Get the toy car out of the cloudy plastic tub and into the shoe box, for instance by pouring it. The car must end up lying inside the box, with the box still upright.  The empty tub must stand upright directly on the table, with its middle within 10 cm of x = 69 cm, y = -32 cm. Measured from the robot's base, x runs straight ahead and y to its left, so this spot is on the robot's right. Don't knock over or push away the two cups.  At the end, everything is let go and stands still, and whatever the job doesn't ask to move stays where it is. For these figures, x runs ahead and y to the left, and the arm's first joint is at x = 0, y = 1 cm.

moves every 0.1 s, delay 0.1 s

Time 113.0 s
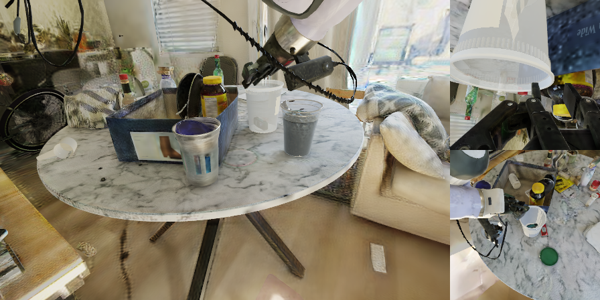C527 R516541416456563564420506440032e432467356

R495517506501501497468
R498509503501500497468
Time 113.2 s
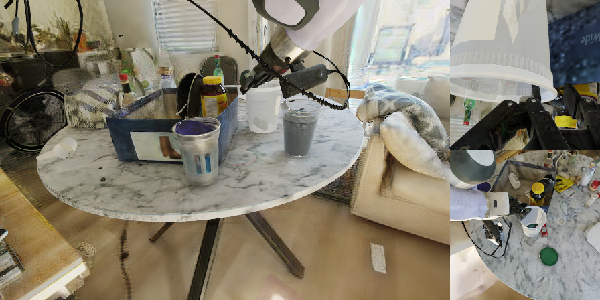C527 R514545419456563564420506440030e432467358

R500505500501500497471
R500503500501500496480
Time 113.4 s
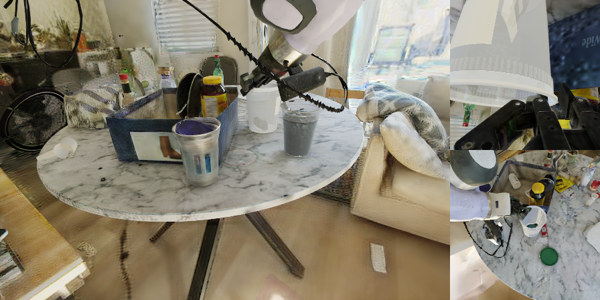C527 R514546419456563564420506440016e432467358

R501503500501500496489
R500503500501501497493
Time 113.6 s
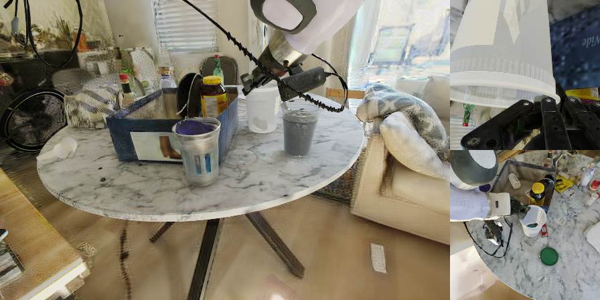C527 R514546419456563564420506440007e432467358

R499503499500501497493
R499503499500501498493
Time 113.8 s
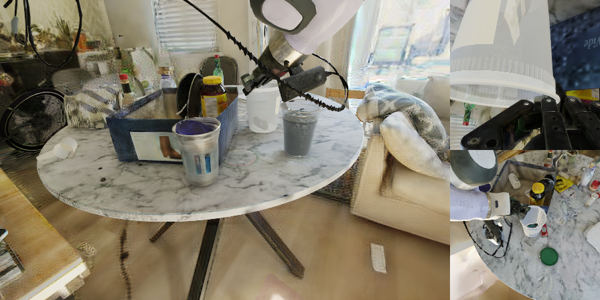C527 R514546419457563565420508440007e431466359

R498503499
R499503499
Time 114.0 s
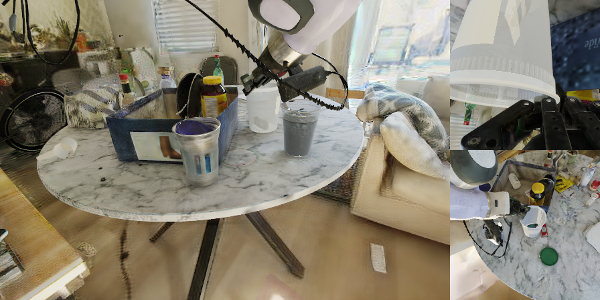C527 R514546419458563565420509440007e431465359

R499503499
R499503499
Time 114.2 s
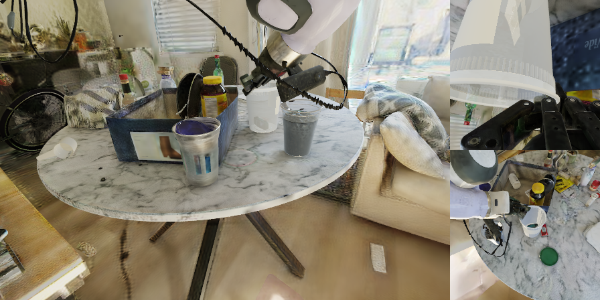C527 R514546419459563565420509441007e431464359

R501491499
R502479498
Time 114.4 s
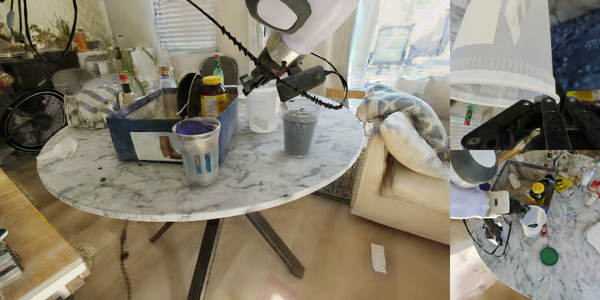C527 R514546419459563566420510441007e430464359

R506466496495502504494
R509453494492504508494
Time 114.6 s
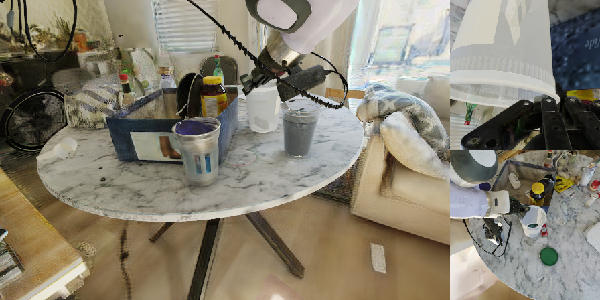C527 R514545419459564566420510441007e430464359

R512444491488507514494
R514441488485508518494
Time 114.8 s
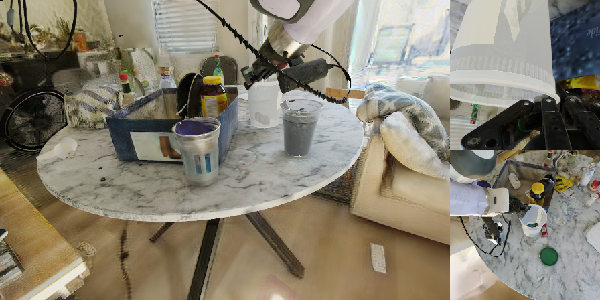C527 R516538420459564565417503445007e431463358

R511457487488505514494
R508478488491502509494
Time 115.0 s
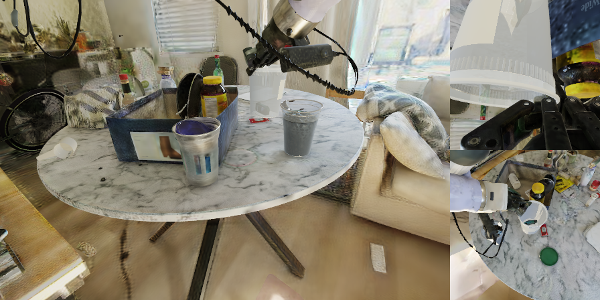C527 R518530419458564564414496448007e431464356

R502495490494499505494
R498502493495498504494
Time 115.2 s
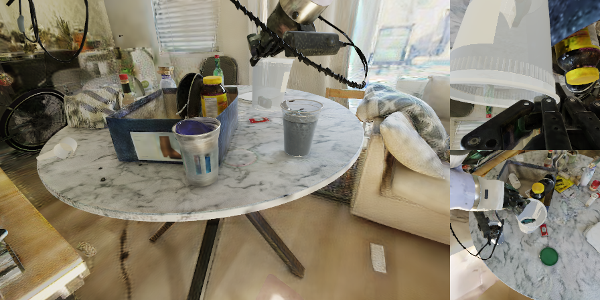C527 R520527418458565564413492451007e433467354

R496501495496497503494
R496497495497497503494
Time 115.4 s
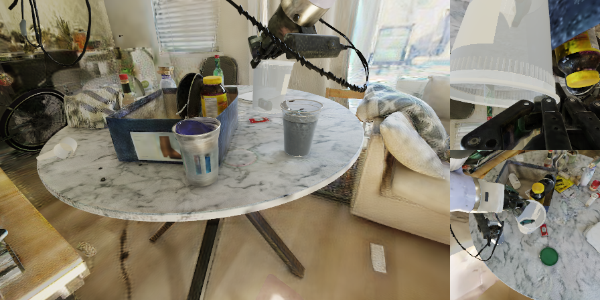C527 R520528418457565563413491451007e434469353

R497495494497497503494
R499492495498498501494
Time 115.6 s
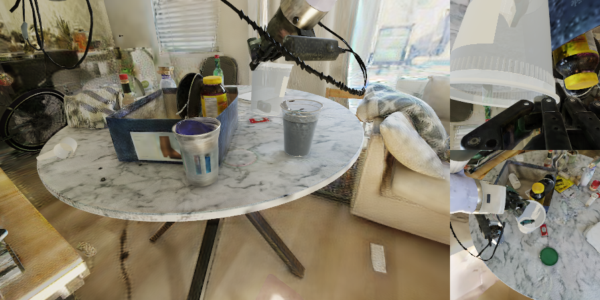C527 R518530416454564561414486451007e434471352

R502488499e503508495
R503484505500498496494
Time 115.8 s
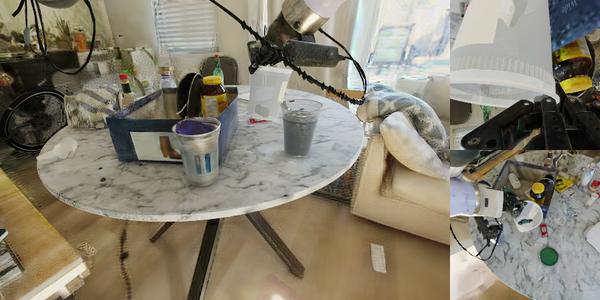C527 R518531414453564561414484451007e435473351

R503482510500498496494
R502485510501498496494
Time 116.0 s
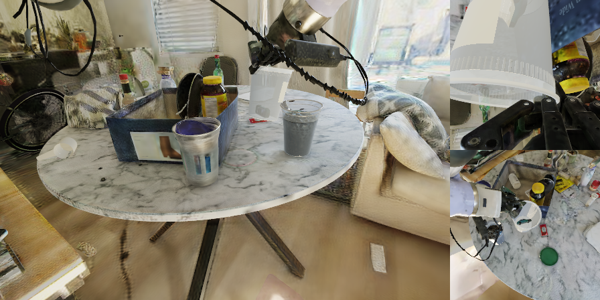C527 R518529414453565560415485450007e435473350

R502491507
R501498504
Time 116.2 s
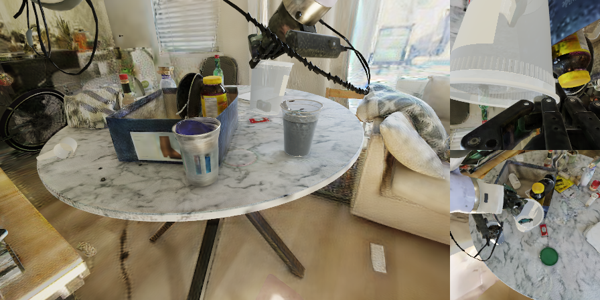C527 R519527416454566560415486449007e435473351

R501501502
R500502501
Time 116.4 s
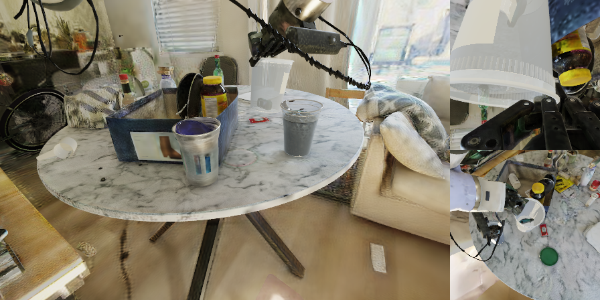C527 R519526416454566559415487449007e435473351

R500502500
hold
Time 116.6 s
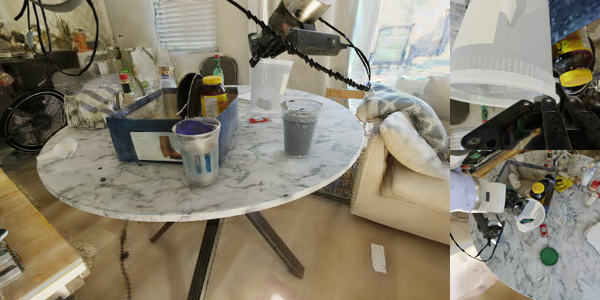C527 R519527416454566560415487449007e435474351

hold
hold
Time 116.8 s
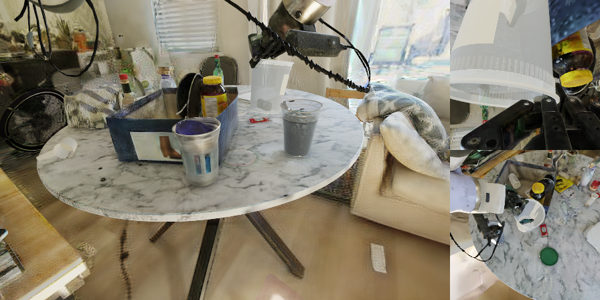C527 R519527416454566560415487449007e435474351

hold
hold
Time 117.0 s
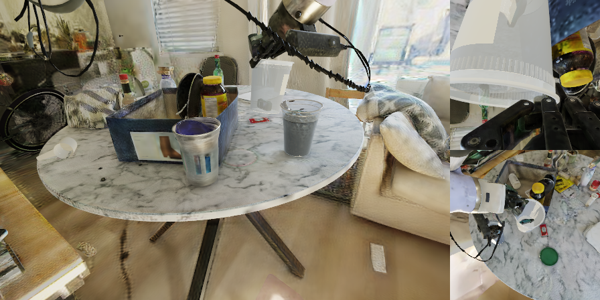C527 R519527416454565560415487449007e435474351

hold
hold
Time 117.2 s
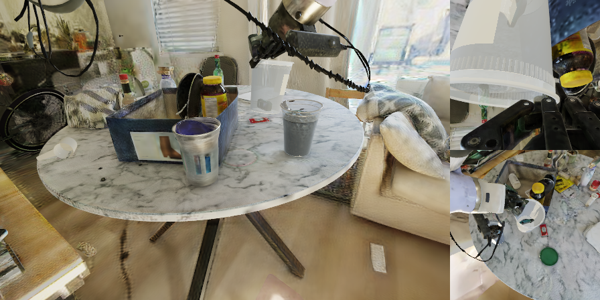C527 R519528416454565560415488449007e435474351

hold
R500498500
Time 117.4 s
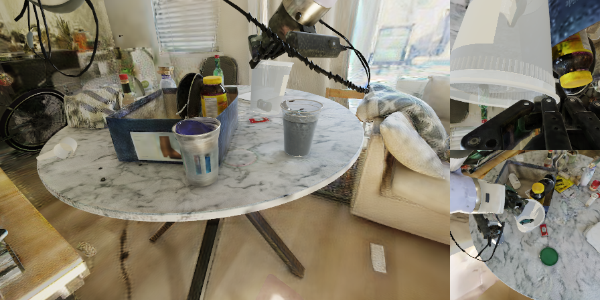C527 R519528416454565560415488449007e435474351

R500497500
R501497500
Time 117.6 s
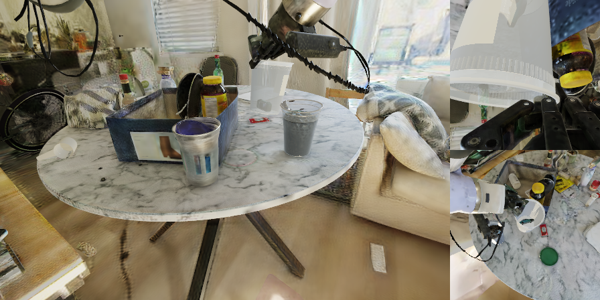C527 R519528416454565560415488449007e435474351

R501498500
hold
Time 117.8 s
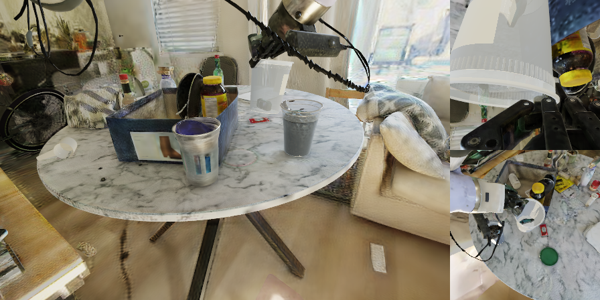C527 R519527416454565560415488449007e435473351

hold
hold
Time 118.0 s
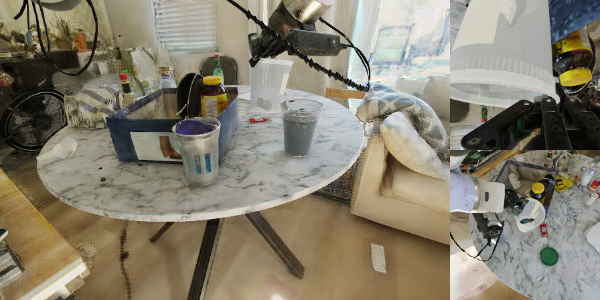C527 R519527416454565560415488449007e435473351

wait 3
R498485493
R496469486
R490455480496503504494
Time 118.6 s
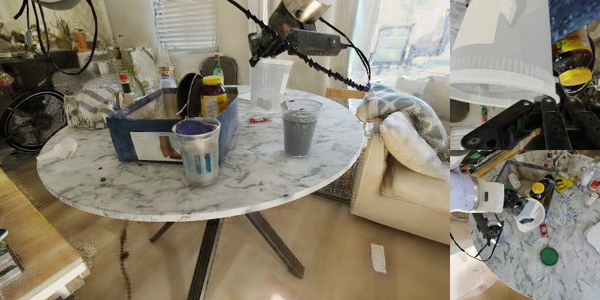C527 R519525415455565561415488449007e435471351

R483446475493504508494
R475449476488507514494
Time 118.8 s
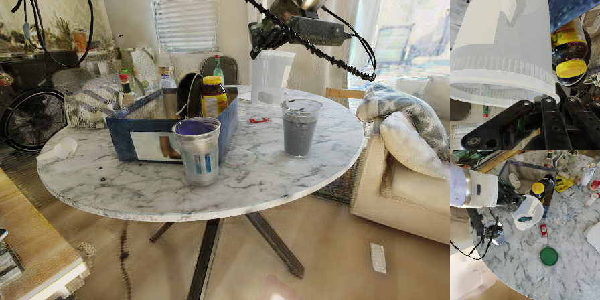C527 R519519413455565561414487451007e434467351

R469457478485509518494
R466469482482511520494
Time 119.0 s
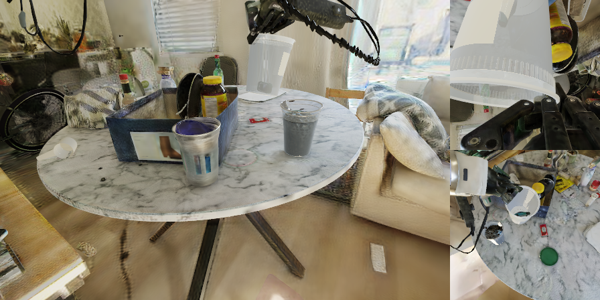C527 R515509409453565560413477456007e432461350

R465478486481511521494
R465487489481511521494
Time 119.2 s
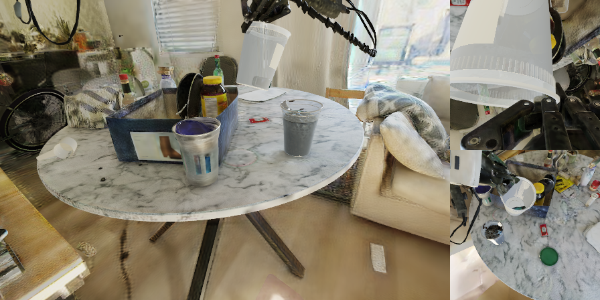C527 R511504407450565557414465464007e430456351

R466492491481511521494
R467498492481512521494
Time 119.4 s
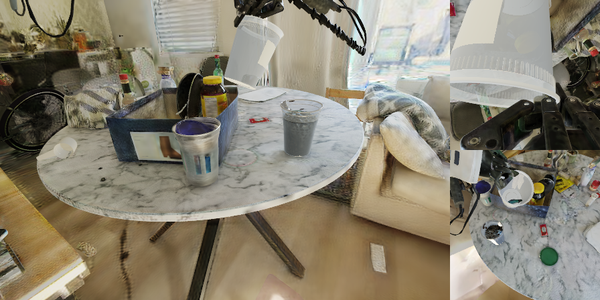C527 R508503407447564556415457470007e429454352

R468503493481512521494
R468508494481512521494
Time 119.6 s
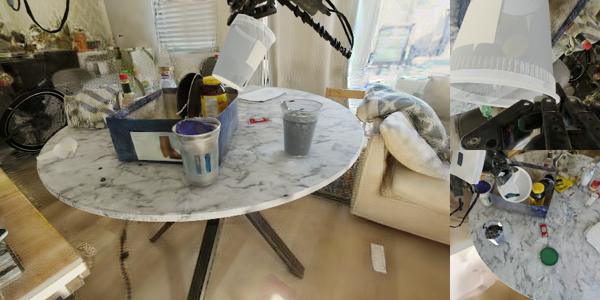C527 R504502406444563554419446479007e428451353

R468511495481511521494
R468516496481511521494
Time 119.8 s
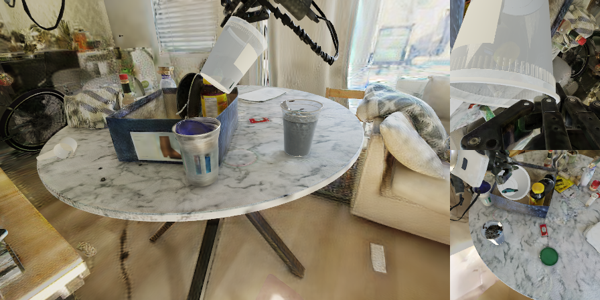C527 R499504406440561552425435490007e426449355

R469518496480511521494
R470521497480512521494
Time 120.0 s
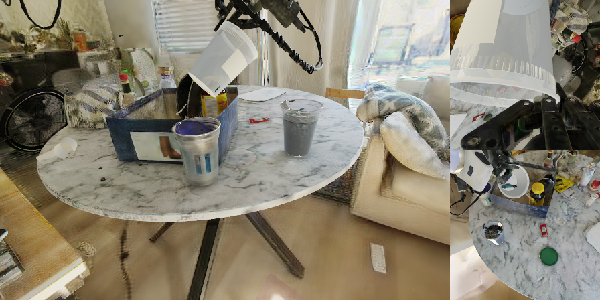C527 R496506406438559551430429498007e425449356

R471522497480511521494e493492506
R471523497480511520494e494494506
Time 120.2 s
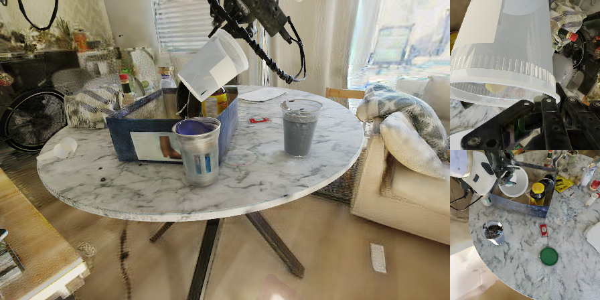C527 R493510406435557550438422508007e424448358

R472524498481511520494
R474525500481512520494
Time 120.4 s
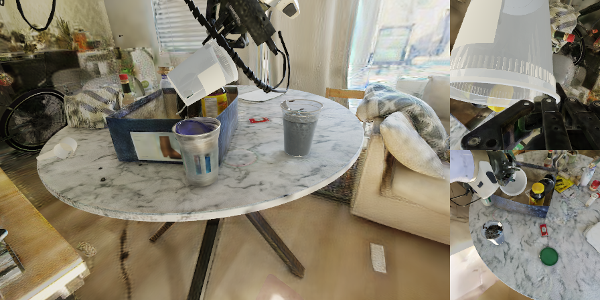C527 R488515406431553549449416520007e424448359

R475526502481512520494
R477528502480512520494
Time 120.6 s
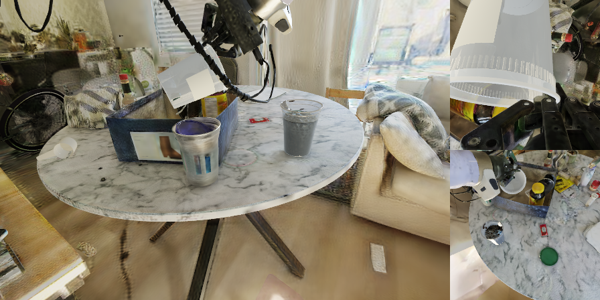C527 R484518406429550549460413530007e423448360

R479529503480512519494
R482530503480512519494
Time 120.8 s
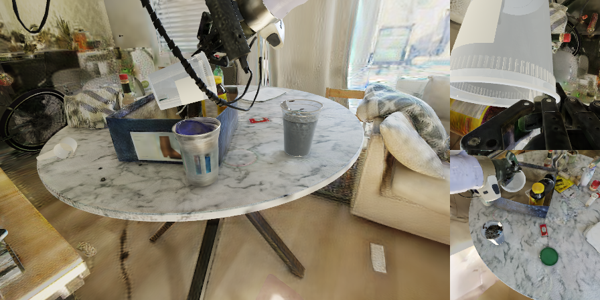C527 R480522407427547549471413539007e423448362

R485531504480512519494
R488531504481512520494
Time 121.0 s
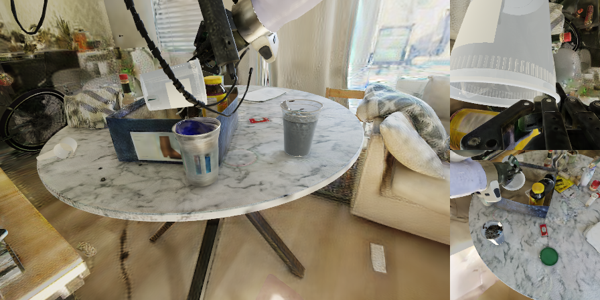C527 R477526407425544549481415549007e423449363

R490531505481512520494
R493529506482513520494
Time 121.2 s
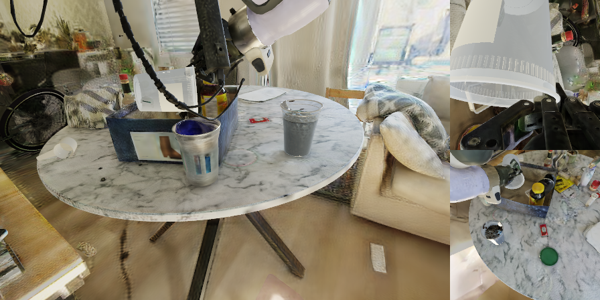C527 R475529407424542550490417555007e423450363

R495526506482512519494
R498519505486509514494
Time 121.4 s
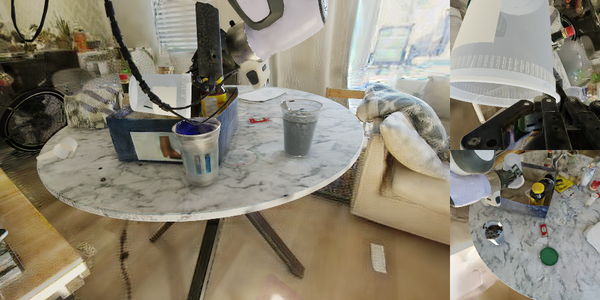C527 R473534407423538551504423563007e424452364

R500516505487508514494
R501513505488508513494
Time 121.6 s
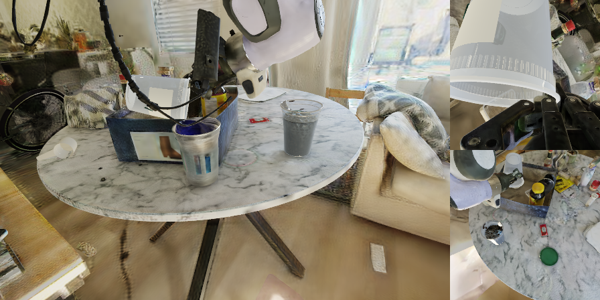C527 R473536407423537552511427567007e424454364

R502513505489508513494
R502510504491506511494
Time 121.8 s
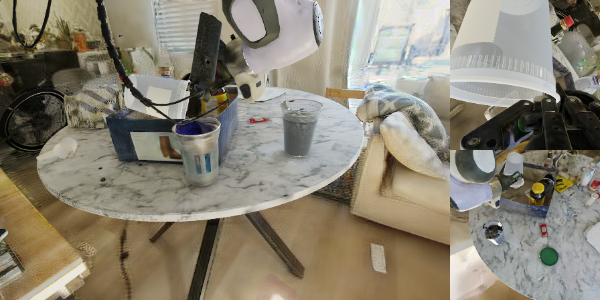C527 R472537408423535553516430570007e425455365

R503510503492505511494
R504510502491506511494
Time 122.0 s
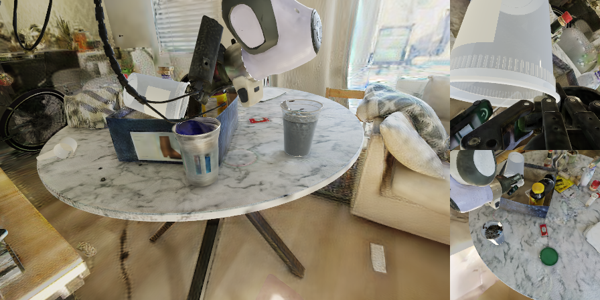C527 R472539408423534555522434572007e425456365

R504510502491506512494
R505510502491506512494
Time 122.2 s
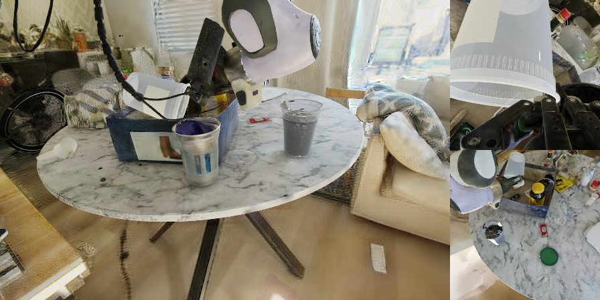C527 R472540409424533555527438574007e425457365

R504508501494504510494
R504505501496502507494
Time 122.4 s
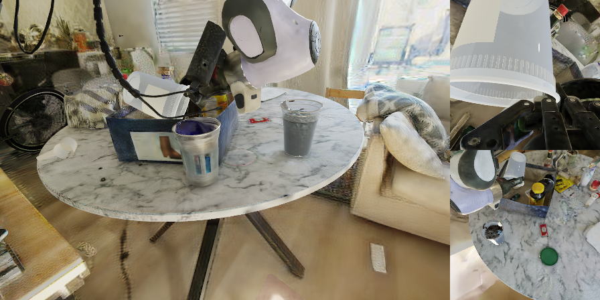C527 R472541409424532556531441575007e426457365

R504502501498501505494
R504500501498500504494
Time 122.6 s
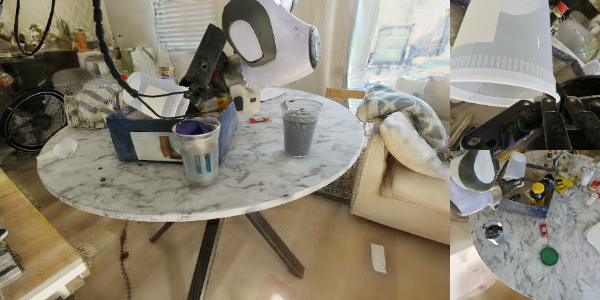C527 R472542409424532557533443575007e426458365

R504500501499500504494
R504500501499500504494e507507491
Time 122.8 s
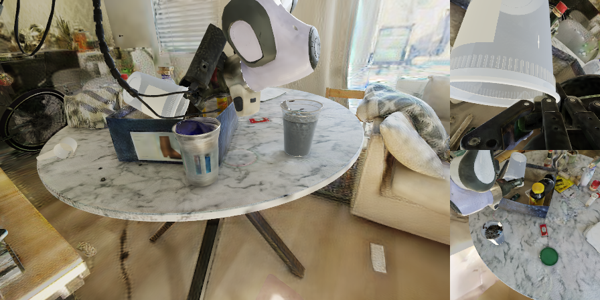C527 R472542409424531557533444576007e426458365

R505500501499500503494
R504501499
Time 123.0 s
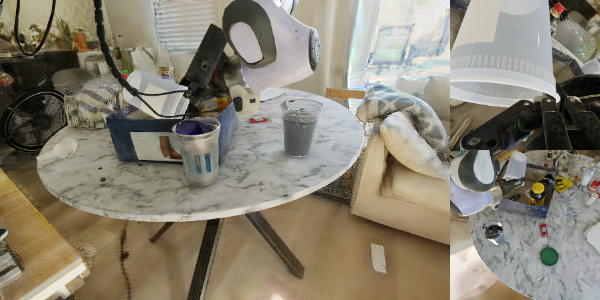C527 R472542410424529558535444575007e427459364

R503502497
R500502497
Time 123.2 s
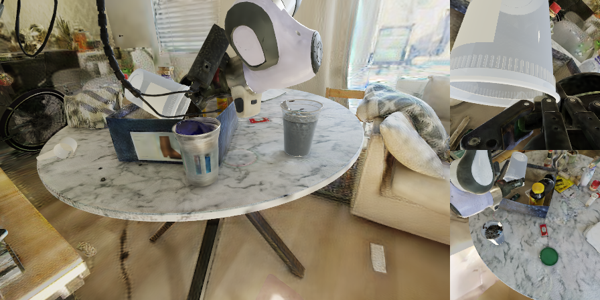C527 R474542409424529558536445575007e428460363

R498502499
R497501499
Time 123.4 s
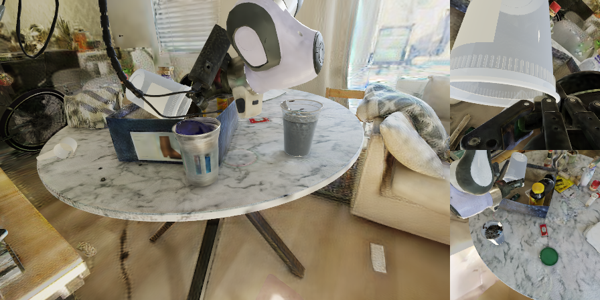C527 R474542409424529558536445575007e428460363

R498501499
R498500498
